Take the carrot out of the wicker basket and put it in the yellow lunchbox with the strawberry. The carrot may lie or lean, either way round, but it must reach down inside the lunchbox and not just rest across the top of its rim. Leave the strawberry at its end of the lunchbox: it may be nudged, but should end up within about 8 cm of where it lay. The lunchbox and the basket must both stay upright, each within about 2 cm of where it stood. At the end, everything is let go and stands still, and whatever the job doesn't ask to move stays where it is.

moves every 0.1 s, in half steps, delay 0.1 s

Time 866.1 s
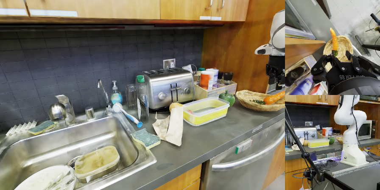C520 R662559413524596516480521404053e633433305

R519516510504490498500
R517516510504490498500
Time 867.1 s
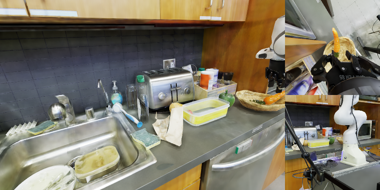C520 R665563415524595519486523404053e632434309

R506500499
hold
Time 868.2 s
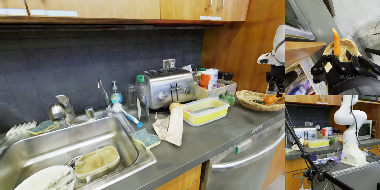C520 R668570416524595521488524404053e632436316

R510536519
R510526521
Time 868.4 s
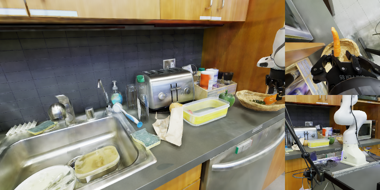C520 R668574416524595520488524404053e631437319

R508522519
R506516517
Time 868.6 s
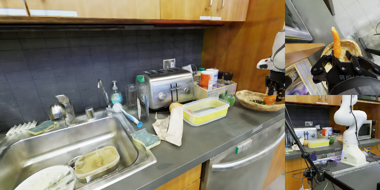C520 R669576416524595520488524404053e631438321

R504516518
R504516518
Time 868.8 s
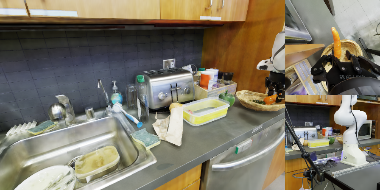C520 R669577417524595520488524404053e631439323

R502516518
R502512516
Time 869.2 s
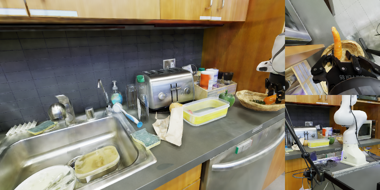C520 R670579417524595520488524404053e631440325

R497502512
R497502512
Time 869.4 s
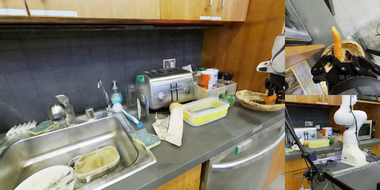C520 R670579417525595520489524404053e631440325

R497502512
R497502510
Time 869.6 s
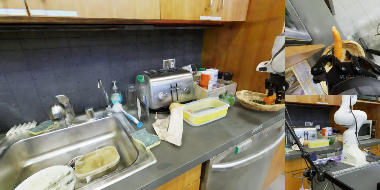C520 R670579418524595520488524404053e631440325

R499502508
hold
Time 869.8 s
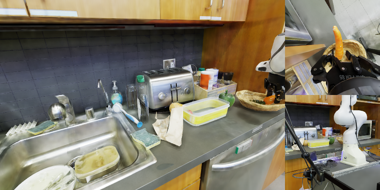C520 R670579419524595521487524404053e631440326

hold
hold
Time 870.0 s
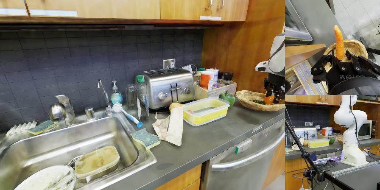C520 R670579419524595521487524404053e630440326

R502500496
R500498496
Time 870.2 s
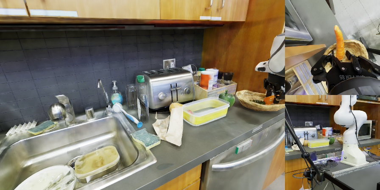C520 R670579419524595520487524404053e630440327

R500498496
R500498496
R500498496
R500498496
R500498496
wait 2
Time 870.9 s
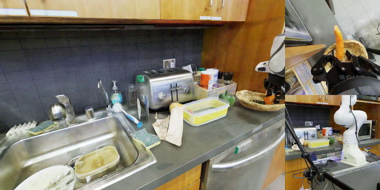C520 R670579419524595520487524404053e631440327

hold
hold
R498498500500500502460
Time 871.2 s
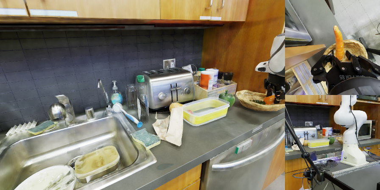C520 R670580419524595520487523404053e631440327

R498498500500500502460
R498498500500500502460
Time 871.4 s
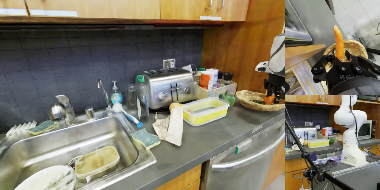C520 R670580419524595520487523404045e631440327

R500496498500500502460
R500498498500500500466
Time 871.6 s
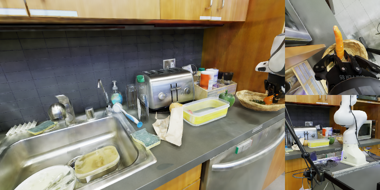C520 R670579419523595520487523404034e631440326

R500498498500500500467
R500500498500500500467
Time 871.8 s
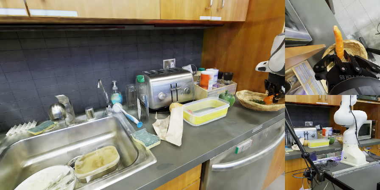C520 R670579419523595520487523404033e631440326

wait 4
R500454498
R500408498
R496366500502508502490
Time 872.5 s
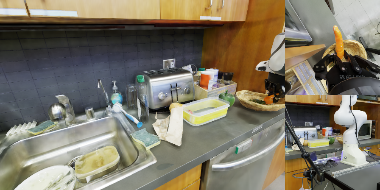C520 R670578419523595519487523404033e631439324

R492344501504516504490
R465350494506528503490
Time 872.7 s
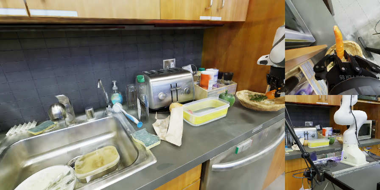C520 R670568419523595519485523404033e632437318

R438368488507540505490
R434414489507548505490
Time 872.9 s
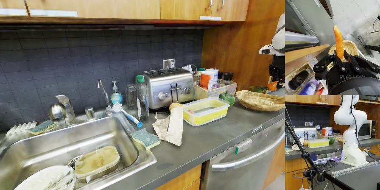C520 R669557418523596519478524405033e633434309

R445452494507552505490
R457482496506556503490
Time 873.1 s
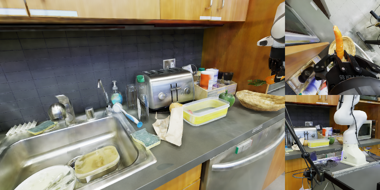C520 R663549417522596517467524409033e633433302

R464498500506558503490
R452502501506558503490
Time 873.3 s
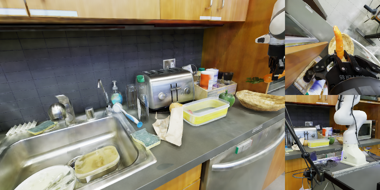C520 R659548416522596516454524414033e632432300

R438502500508558503490
R428500500508558503490
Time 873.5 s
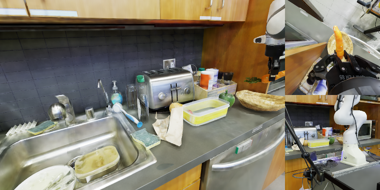C520 R656548415522597514443524422033e632432300

R421498496508558503490
R421498494506558503490
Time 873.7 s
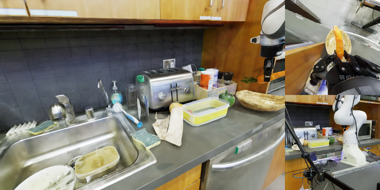C520 R650548414523597512432525431033e631432300

R419498494507558505490
R419498496509558505490
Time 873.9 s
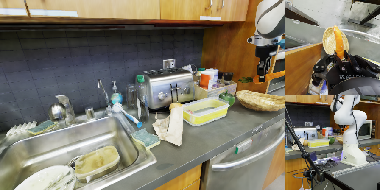C520 R644548413523597510423525441033e630432300

R417500497509558507490
R415500495507560507490
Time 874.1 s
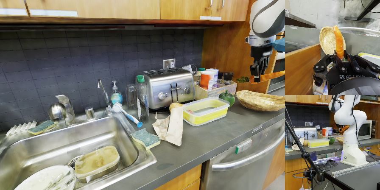C520 R638548412523597509416525452033e629432299

R415502495507560507490
R413500495507560507490
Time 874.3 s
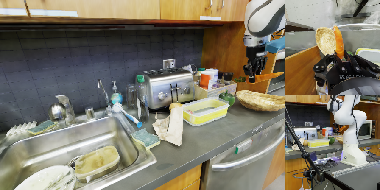C520 R632548411522597508409524465033e628432299

R413502497507560507490
R413502497507560507490
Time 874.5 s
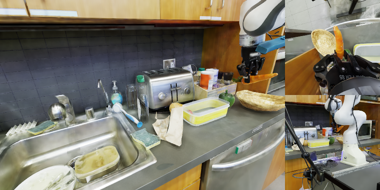C520 R626548410521597506405522478033e628432299

R413504497507560507490
R413504497507560507490
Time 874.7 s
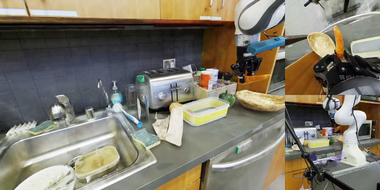C520 R620547409520598505402521492033e627432299

R413506497507560509490
R413508499507560509490
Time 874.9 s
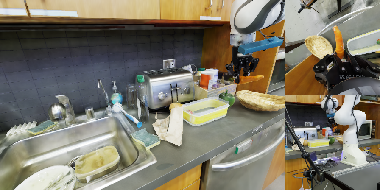C520 R613547408519598505402519506033e626432299

R413508499505560508490
R413508499505560508490
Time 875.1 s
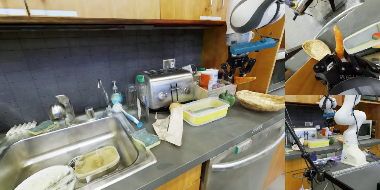C520 R607547407517598504403516520033e625432299

R409510499505560508490
R410512501505560508490
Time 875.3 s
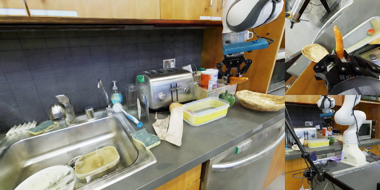C520 R601546406515599504407513533033e625432299

R410514501503560508490
R412514501503560508490
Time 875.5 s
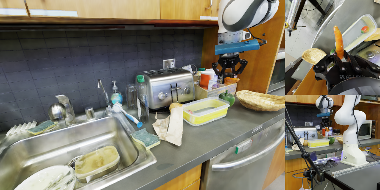C520 R595546405514599504412510546033e624432299

R414514501503560508490
R424516504503560508490
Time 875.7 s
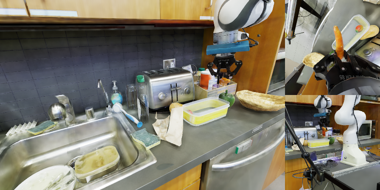C520 R589546404512599503419508557033e623432300

R436518505503560508490
R438528506503556508490
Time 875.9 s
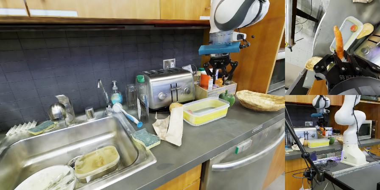C520 R584546403510599503427505568033e622432300

R434538507505554508490
R441554510505542508490
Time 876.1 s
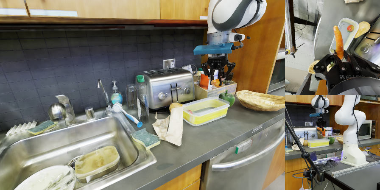C520 R581547402510600503436504577033e621432301

R449564513505530506490
R461566514503522506490
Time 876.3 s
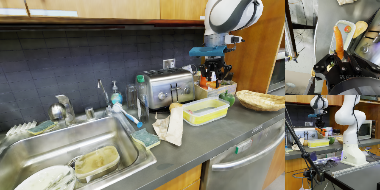C520 R577549401509600503444503583033e620433302

R471562513502518504490
R477554512502516504490
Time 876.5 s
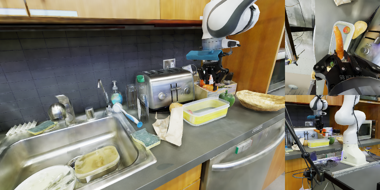C520 R576553402508600502447502585033e619433305

R479546512502512504490
R479542510502512504490
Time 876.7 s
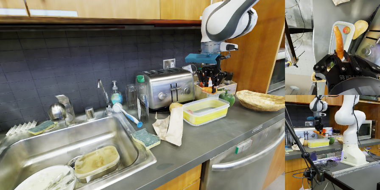C520 R575555402508600502449502586033e619434306

R479540510504510504490
R479540508504510504490
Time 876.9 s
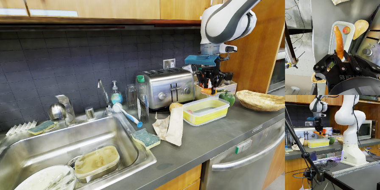C520 R575557402508600502450502587033e618434307

R479540508504510504490
R483534508502508504490
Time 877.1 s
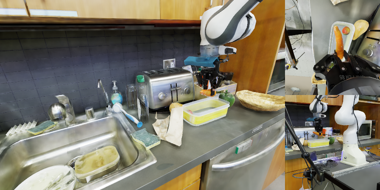C520 R574558402507600502451502587033e618434308

R485528510502508502490
R487524509502506502490
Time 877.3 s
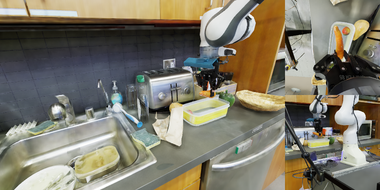C520 R574560402507600502452502587033e618434309

R485520512502506502490
R485520512504506502490
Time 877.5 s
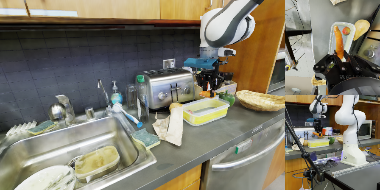C520 R574560402507600502452502588033e617434309

R485520512504506502490
R489518509502506502490
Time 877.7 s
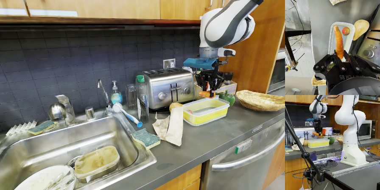C520 R573560402507600502453501588033e617435309

R495514507
R501508506
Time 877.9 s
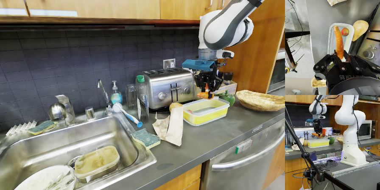C520 R572562402506600503454501589033e617435310

R503500506
R503496506
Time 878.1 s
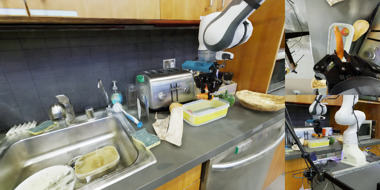C520 R572563402506600503455500589033e616435311

R500494504
R500494502
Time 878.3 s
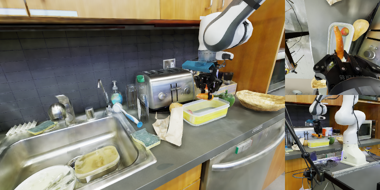C520 R572563403506600503455500589033e616435311

hold
hold
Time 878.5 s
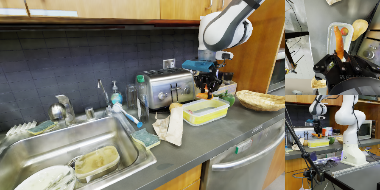C520 R572562403506600503455500589033e616435311

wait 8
R502530496500498500490
R499556494500496500490
R499564492
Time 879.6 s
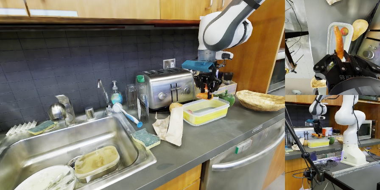C520 R572563403507600503454500589033e616435312

R496574496
R494572501
